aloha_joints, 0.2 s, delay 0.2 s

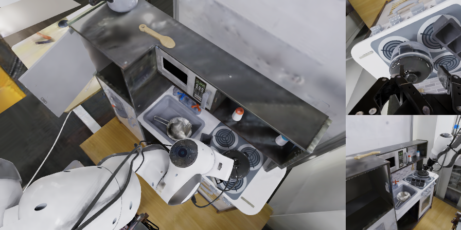R joints -44 7 18 -142 -26 171 25, 526 -233 138, 36 -21 -91, 48 88 -1, 60. Camera 272 -244 952, 34 29 -89, 65 -76 0
[-0.776, 0.120, 0.311, -2.473, -0.446, 2.988, 0.445, 0.67]

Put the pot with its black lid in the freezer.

[-0.928, 0.118, 0.447, -2.495, -0.115, 2.982, -0.018, 0.67]
